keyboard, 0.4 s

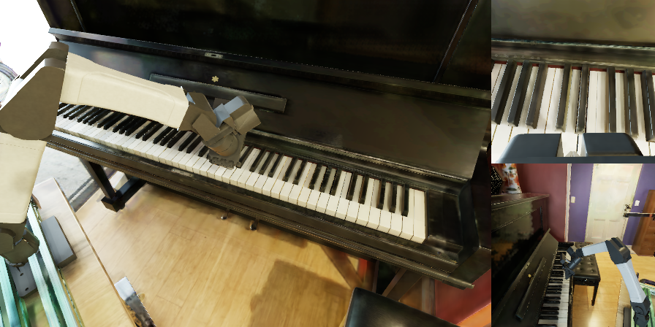R -67 529 518, 14 80 59, 95 5 -30, 0. Camera 556, -4 71 71, 100 5 0

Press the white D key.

> a2 f10 s1 j1
